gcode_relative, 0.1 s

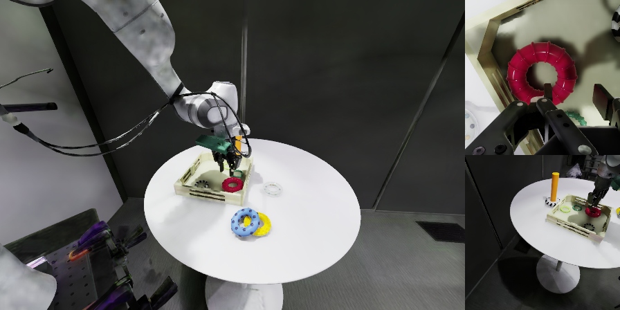R 606 42 75, 0 0 -100, -16 99 0, 48. Camera 215 -397 477, 61 63 -48, 72 -70 0

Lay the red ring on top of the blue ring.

G91 G1 X-0.2 Y0.3 Z-9.8 A0.0 B0.0 C0.0 S47.8
